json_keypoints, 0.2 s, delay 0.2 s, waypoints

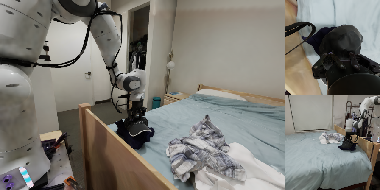R 534 39 113, 0 1 -100, 99 -10 0, 50. Camera 90 -509 487, 64 73 -26, 76 -64 7
{"arm": {"points": [534.3, 38.2, 232.7, 499.2, 43.1, 112.8, 569.0, 35.8, 112.7]}}

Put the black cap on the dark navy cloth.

{"arm": {"points": [534.9, 38.4, 307.7, 480.8, 44.8, 187.9, 588.6, 33.8, 187.6]}}
